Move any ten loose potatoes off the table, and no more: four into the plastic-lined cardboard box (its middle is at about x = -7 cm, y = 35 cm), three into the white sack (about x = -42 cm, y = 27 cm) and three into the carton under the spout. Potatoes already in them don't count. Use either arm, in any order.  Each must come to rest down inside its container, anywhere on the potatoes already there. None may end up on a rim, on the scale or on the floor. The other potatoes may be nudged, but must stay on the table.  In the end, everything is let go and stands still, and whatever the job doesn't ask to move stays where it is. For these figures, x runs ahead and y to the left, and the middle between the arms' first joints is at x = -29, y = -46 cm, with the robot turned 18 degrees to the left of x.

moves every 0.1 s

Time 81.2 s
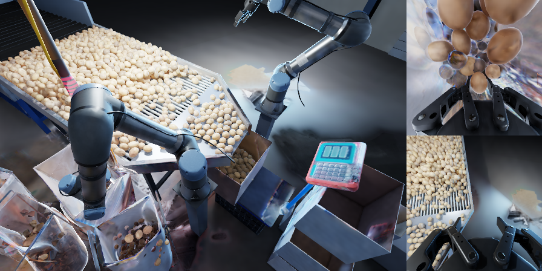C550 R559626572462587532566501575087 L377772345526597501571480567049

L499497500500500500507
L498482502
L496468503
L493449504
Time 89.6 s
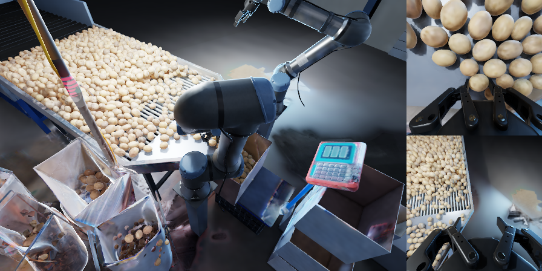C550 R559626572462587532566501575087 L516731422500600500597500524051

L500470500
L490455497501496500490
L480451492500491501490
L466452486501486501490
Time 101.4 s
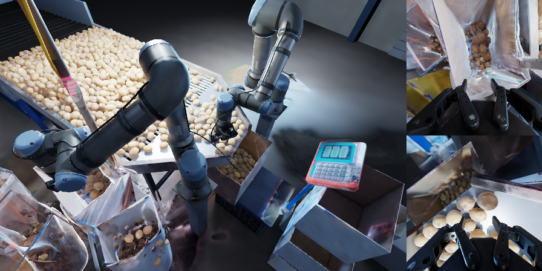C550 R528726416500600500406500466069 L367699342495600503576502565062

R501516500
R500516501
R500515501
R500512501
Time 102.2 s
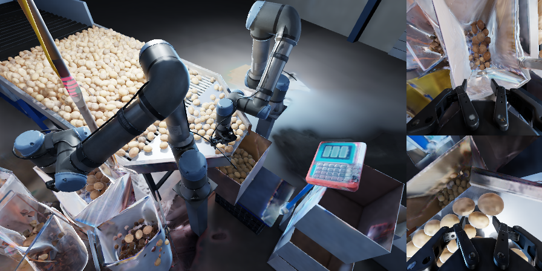C550 R528733416500600500406500466069 L367699342495600503576502565062

R500500501500500500460
R500499501500500500460
R500498500500500500460
R500497500500500500460
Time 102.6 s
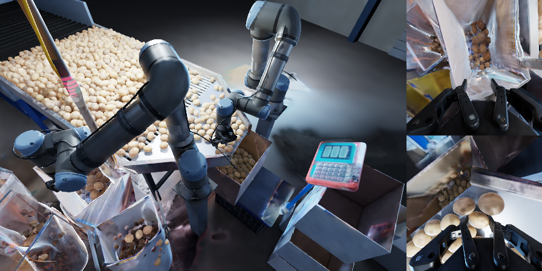C550 R528733416500600500406500466049 L367699342495600503576502565062

R500497500500500500460
R499484499500500500460
R499471499
R508455497500499504490
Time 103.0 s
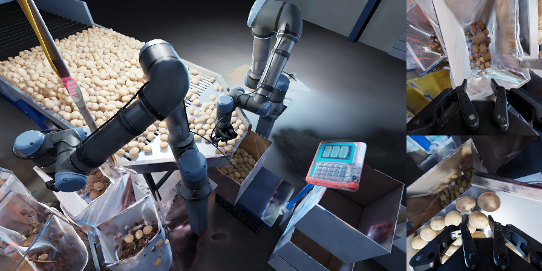C550 R528726416500600501406500466049 L367699342495600503576502565062

R518450495500497507490
R532451492501494512490
R538457491502492515490
R544463489502491517490
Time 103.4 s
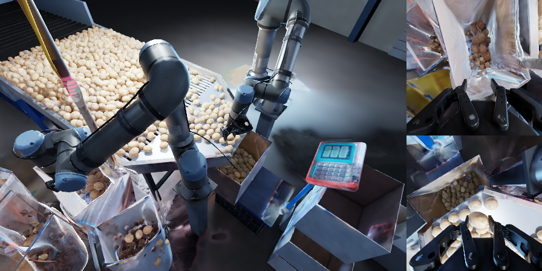C550 R540709413485599502410487458049 L367699342495600503576502565062

R545464489502492517490
R542469490503493515490
R537472492503493514490
R521484495502496508490
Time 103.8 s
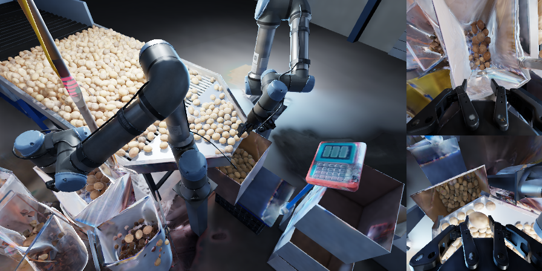C550 R554699409467594503418473450049 L367699342495600503576502565062

R508493498500498504490
hold
hold
hold
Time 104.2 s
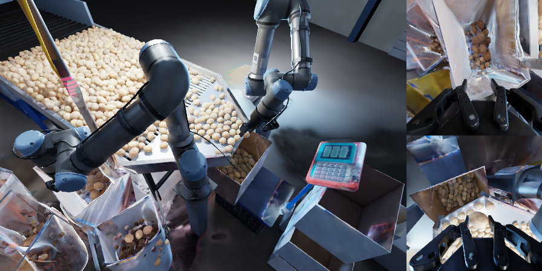C550 R555698409465594503419471449049 L367699342495600503576502565062

hold
R500503498501499499490
R501514492502497497490
R503531483503495494490
R504548475503492491490
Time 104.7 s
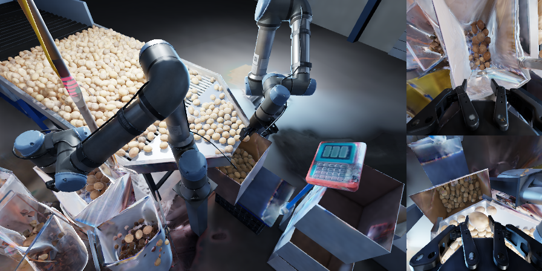C550 R556705405469595504420476445049 L367699342495600503576502565062

R505563471503489488490
R504575471503486486490
R505585473502485485490
R505591478501484485490
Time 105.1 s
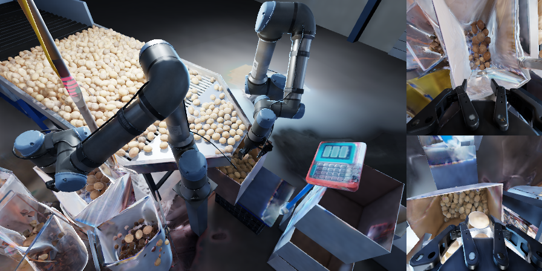C550 R557733395486599503428491431049 L367699342495600503576502565062

R506594485499483484490
R506592493498483485490
R506586500497485486490
R507577505496487488490
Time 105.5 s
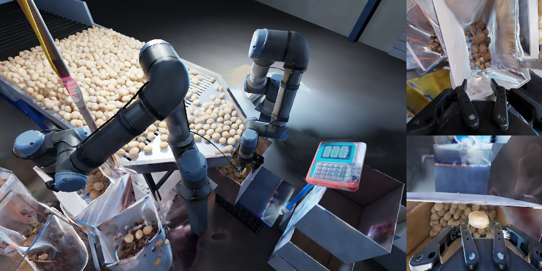C550 R560766393504600498444501417049 L367699342495600503576502565062

R507564508496489490490
R507548508496491493490
R504529506498494496490
R502513503499498498490
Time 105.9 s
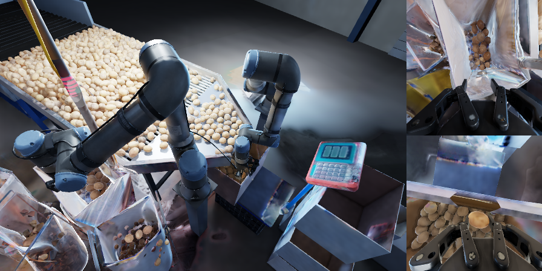C550 R562782395513599495453502412049 L367699342495600503576502565062

R500504501
hold
hold
hold
hold
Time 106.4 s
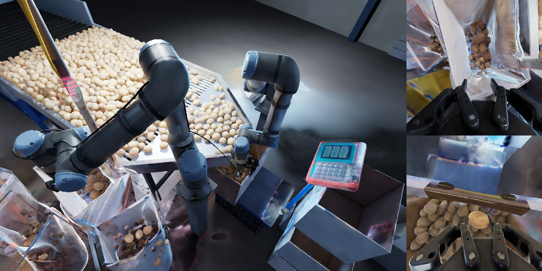C550 R562782395513599495452502412049 L367699342495600503576502565062

R500499499500500500514
R500499499500500500511
R500498500500500500511
R500497499500500500508
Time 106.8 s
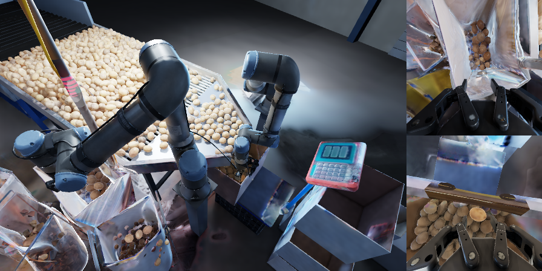C550 R562782395513599495452502412061 L367699342495600503576502565062

R503483503
R506471507
R510454511
R512447512
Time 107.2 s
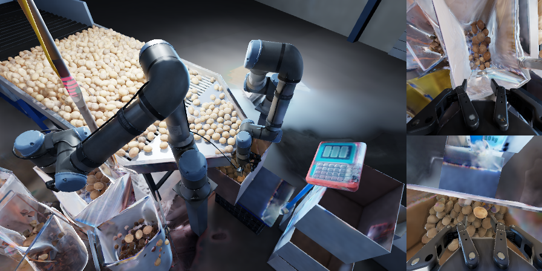C550 R564771398513599495452502412060 L367699342495600503576502565062

R511441514500502500500
R509441516501504501500
R504442519502508502500
R500443521502512502500
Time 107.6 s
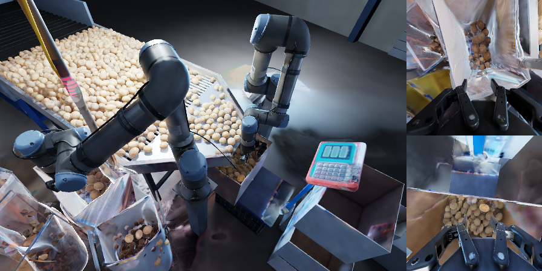C550 R567749404512599496446503416060 L367699342495600503576502565062

R494447522503516503485
R491451523503518503485
R489457523503519504485
R488461522503520504500
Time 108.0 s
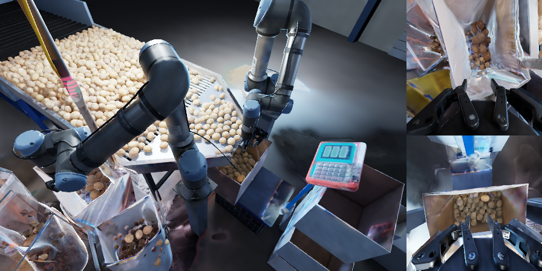C550 R564732412507600497428503430045 L367699342495600503576502565062

R488465521503520505500
R487465521503520504500
R488468518501517504500
R489471517501516503500
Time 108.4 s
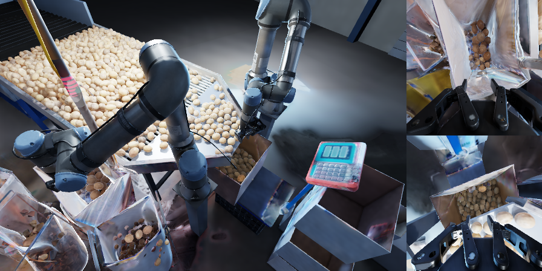C550 R560719419502600500414501449045 L367699342495600503576502565062

R494483509501509503500
R497493504501504501500
hold
hold
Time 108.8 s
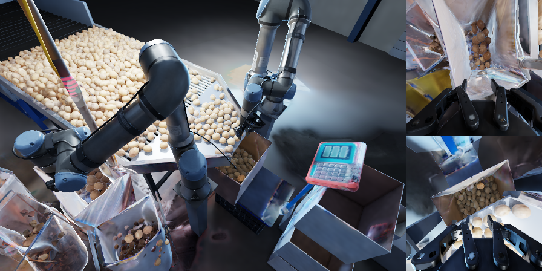C550 R559717421500600500411500454045 L367699342495600503576502565062

hold
hold
R486502507500510500500
R455509526500532500500
R429514546500551500500
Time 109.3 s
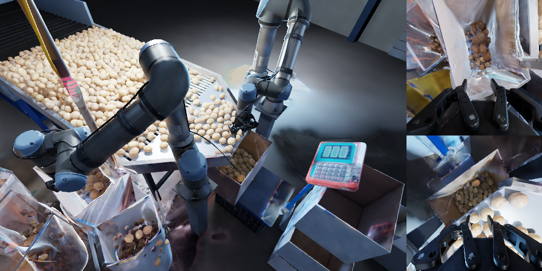C550 R549718426500600500403500477045 L367699342495600503576502565062

R435514547500548500500
R466507527500526500500
R491503507500507500500
hold
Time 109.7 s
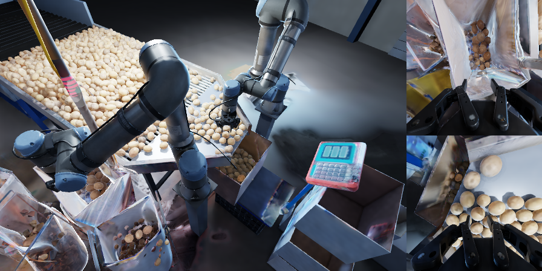C550 R537721436500600500400500509045 L367699342495600503576502565062

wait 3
R500505500
R500511501
R500516502
R501516502
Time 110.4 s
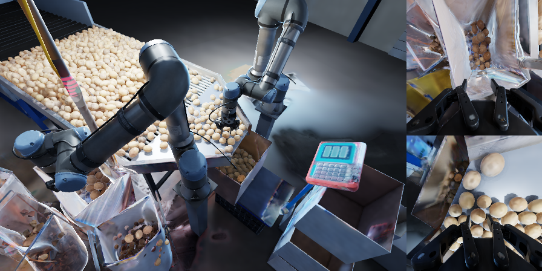C550 R537725436500600500400500508045 L367699342495600503576502565062

R500516502
R501516502
R501516502
R501516502
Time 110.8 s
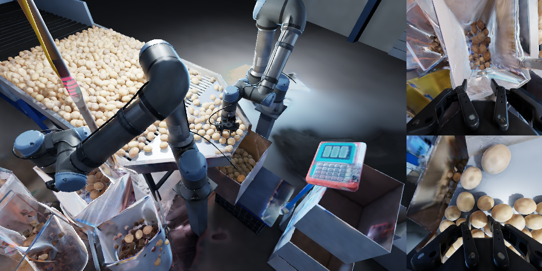C550 R537730436500600500400500508045 L367699342495600503576502565062

R500512501
R501509502
R501504502
R501503502
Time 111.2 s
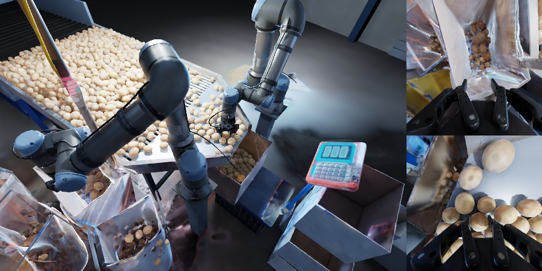C550 R537732436500600500400500508046 L367699342495600503576502565062

R501501502500500500460
R501501502500500500460
R501500502500500500460
R501499502
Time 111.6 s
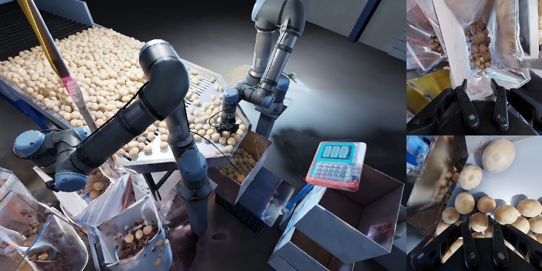C550 R537732436500600500400500508045 L367699342495600503576502565062

R501499502
R500498502
R500485502
R500471501
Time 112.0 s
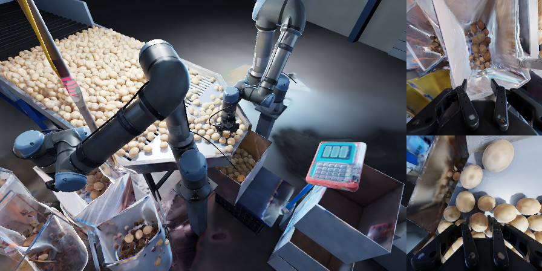C550 R537729436500600500400500508045 L367699342495600503576502565062

R509456495500495501490
R518451491499490501490
R529453485499484502490
R533460483498482502490
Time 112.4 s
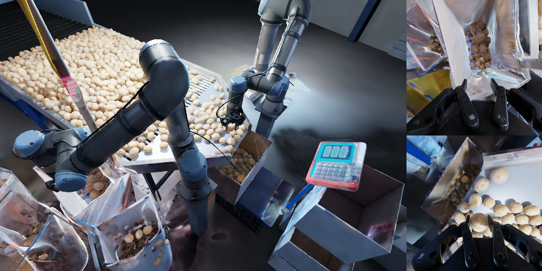C550 R544713432499600499400499495045 L367699342495600503576502565062

R538467481499480502490
R537469482499481502490
R534474485499483503490
R529477486499484503490
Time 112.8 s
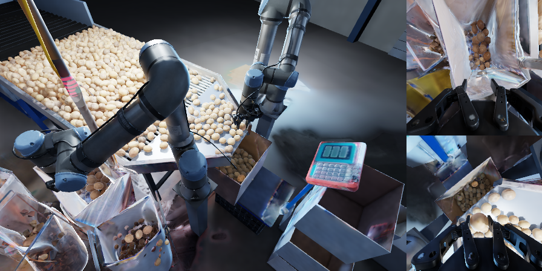C550 R557702425496600497404495471045 L367699342495600503576502565062

R517487492499490502490
R507495497500496500490
hold
hold
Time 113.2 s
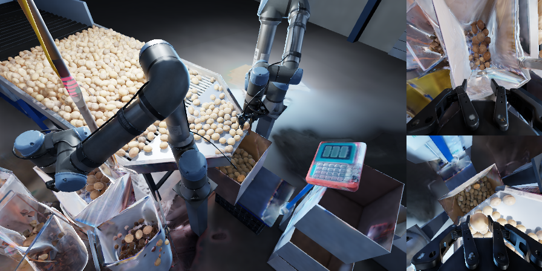C550 R560700424496600496406495466045 L367699342495600503576502565062

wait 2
R500503499500499500490
R500510493501495499490
R501522486501490498490
R503534480502485497490
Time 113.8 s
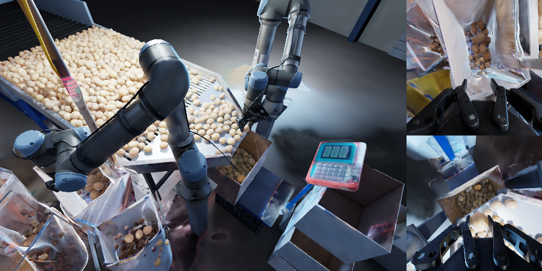C550 R560705420497600497409496458045 L367699342495600503576502565062

R504545475501480496490
R507556474502476495490
R509565475501473494490
R511572479501472494490
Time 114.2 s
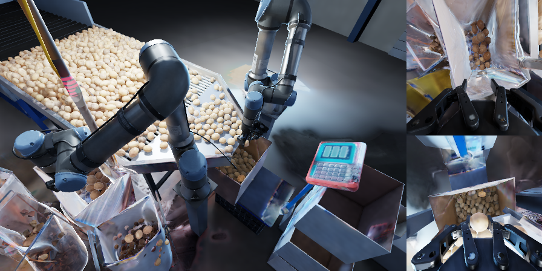C550 R562725411505600498426502433045 L367699342495600503576502565062

R513577484501470494490
R516579490500470493490
R518579497499470493490
R519576504499471493490
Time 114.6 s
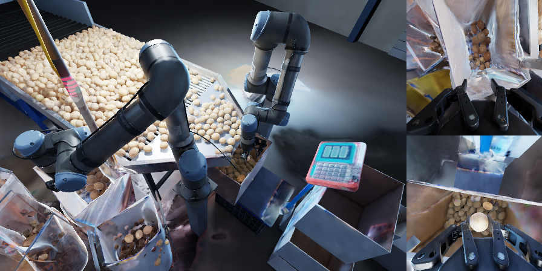C550 R568753407513599501457506410045 L367699342495600503576502565062

R519572509499472493490
R519564513498475493490
R518556515498478494490
R515545516498482495490
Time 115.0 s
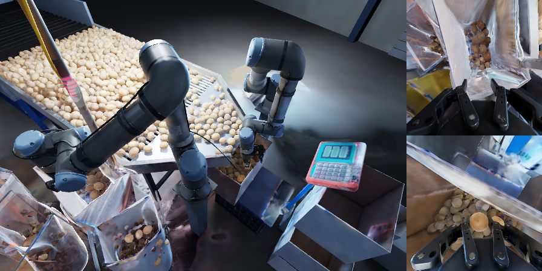C550 R574776411520598503487506401045 L367699342495600503576502565062

R512533513499486496490
R508520509499492498490
R503509505499497499490
R501503502
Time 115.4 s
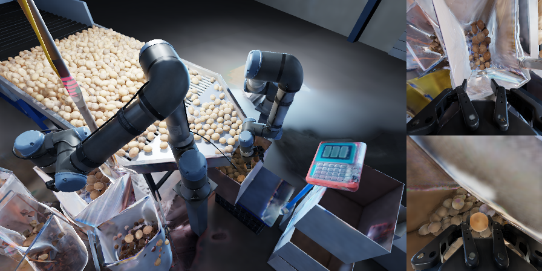C550 R577783414523597504497505400045 L367699342495600503576502565062

hold
hold
hold
R501499501501500500514
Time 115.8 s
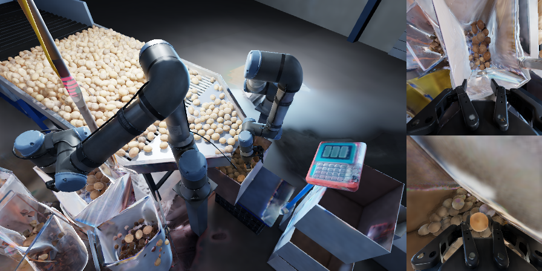C550 R577783414523597504497505400045 L367699342495600503576502565062

R501499501500500500511
R500498500500500500511
R499497499500500500508
R499484501
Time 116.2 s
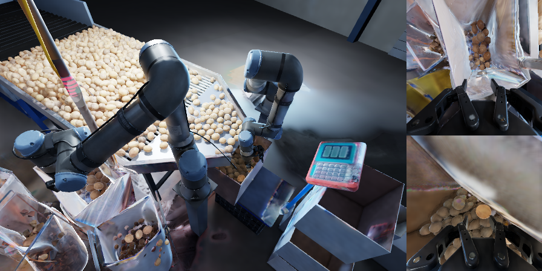C550 R577782414523597504497505400056 L367699342495600503576502565062

R498470501
R497452502
R497444503
R497438503
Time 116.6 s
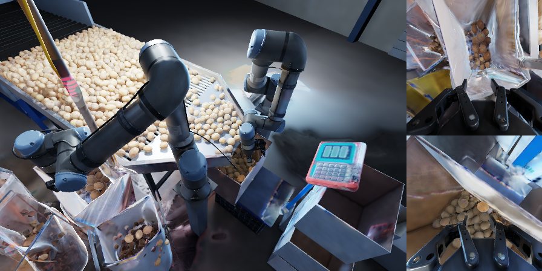C550 R576765415523597504497505400056 L367699342495600503576502565062

R497438504
R495438504499500501500
R493439504
R486441504499499503500
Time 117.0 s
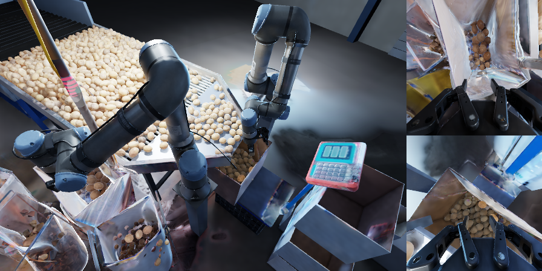C550 R574743417522597504497505400056 L367699342495600503576502565062

R480442503499499504500
R470446504499499507500
R464449504498500508500
R456455504498499510500
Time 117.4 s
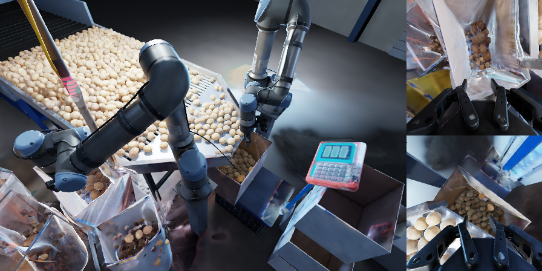C550 R563724418514599503498503400056 L367699342495600503576502565062

R452459504497499511500
R454467504498499511500
R459471504498499510500
R476483502499499506500
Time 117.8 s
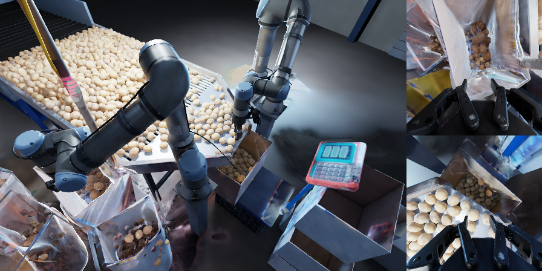C550 R548712420501600500499500400056 L367699342495600503576502565062

R490491501
hold
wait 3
R484510505500507500500
R455530516500518500500
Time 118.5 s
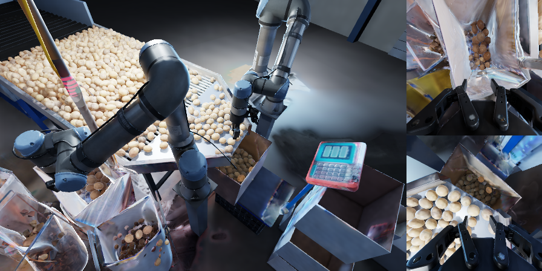C550 R543713421500600500494500400056 L367699342495600503576502565062

R444538522500523500500
R464525516500515500500
R489507505500505500500
hold
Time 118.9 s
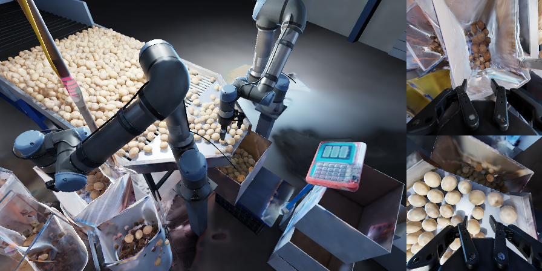C550 R532721426500600500478500403056 L367699342495600503576502565062

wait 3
R500506500
R500512500
R500516500
R501516501
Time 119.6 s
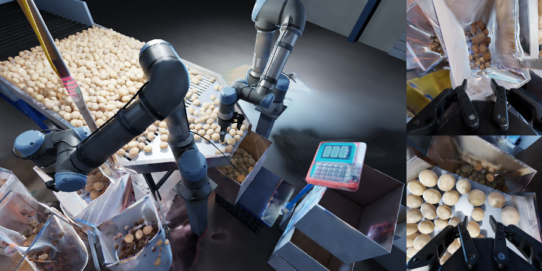C550 R531725426500600500478500403056 L367699342495600503576502565062

R501516501
R501516501
R500516500
R501516501
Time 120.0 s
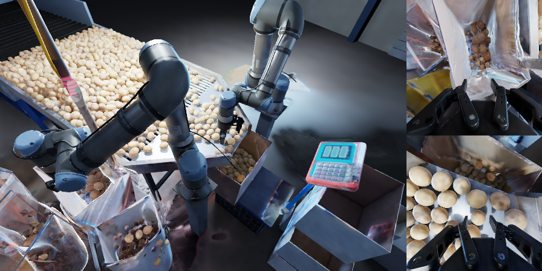C550 R531731426500600500478500403056 L367699342495600503576502565062

R501513501
R501509501
R500504500
R501502501
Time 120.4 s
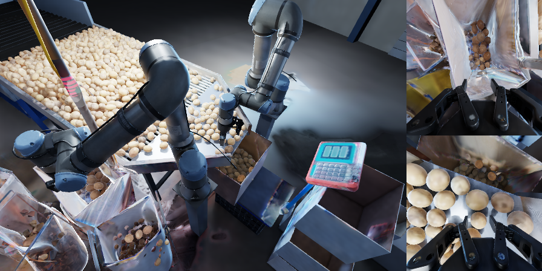C550 R531733426500600500477500403056 L367699342495600503576502565062

R501500501500500500460
R501499501500500500460
R500498500500500500460
R500499500500500500460
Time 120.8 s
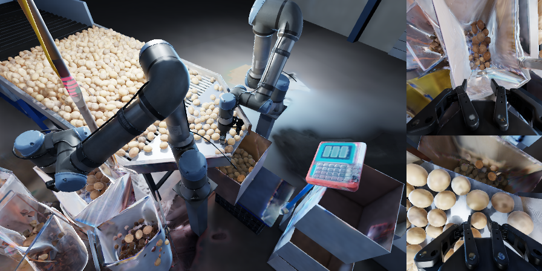C550 R532733426500600500477500403039 L367699342495600503576502565062

R500498500500500500461
R500497500500500500461
R500484500500500500461
R500472499
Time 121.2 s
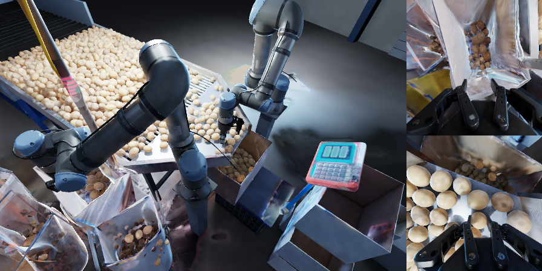C550 R532730427500600500477500403039 L367699342495600503576502565062

R507457493499503501490
R514452488499506503490
R525453480499511505490
R531458475499514507490
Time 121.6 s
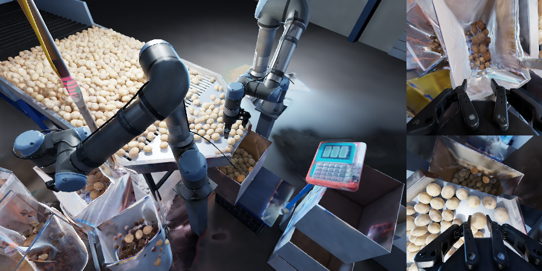C550 R536715423497600500471499404039 L367699342495600503576502565062

R536463471498517507490
R537464471497517508490
R533469474497516507490
R530472476497514506490
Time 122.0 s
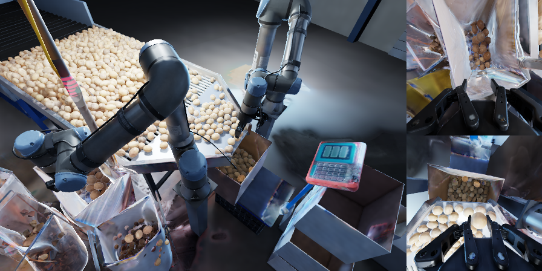C550 R550702411486599499450492414039 L367699342495600503576502565062

R517484486498508503490
R508493494499503502490
hold
hold
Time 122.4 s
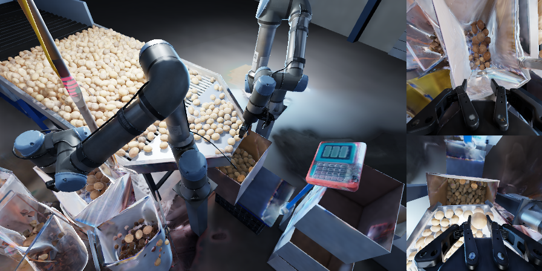C550 R553699409484599498446490417039 L367699342495600503576502565062

hold
hold
R501504498500500499490
R502516492501498498490
R503534484501496496490
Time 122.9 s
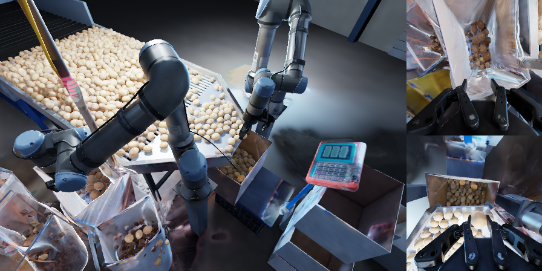C550 R554702407485599498447491416039 L367699342495600503576502565062

R505552478501494494490
R507568477501494492490
R510580479502492491490
R512589484502492490490
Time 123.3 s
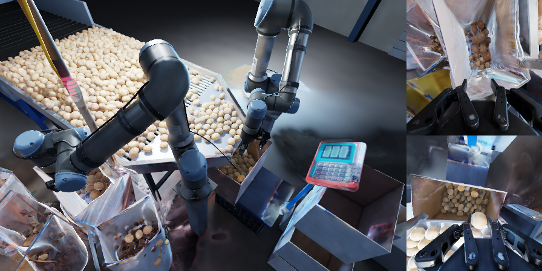C550 R556727399495600499454497411039 L367699342495600503576502565062

R515594491501491490490
R517595499500491489490
R519591507500491490490
R519584513500492490490
